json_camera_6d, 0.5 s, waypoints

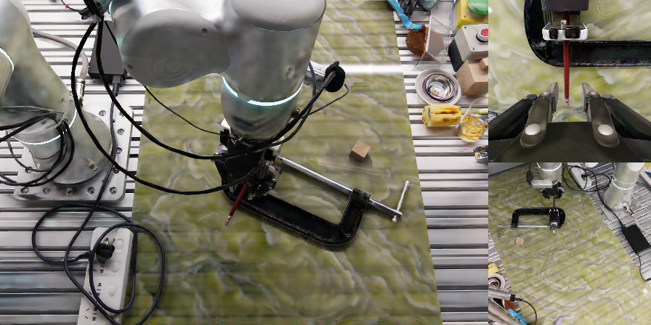R -3 51 777, -8 51 86, 90 41 -16, 26. Camera 835, 0 -37 -93
{"arm": {"position": [-0.003, 0.051, 0.777], "rotation": [0.434, -0.757, 0.489, 0.898, 0.410, -0.161], "gripper": 0.026}}

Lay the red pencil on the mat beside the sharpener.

{"arm": {"position": [-0.005, 0.063, 0.804], "rotation": [0.434, -0.755, 0.493, 0.897, 0.414, -0.156], "gripper": 0.026}}
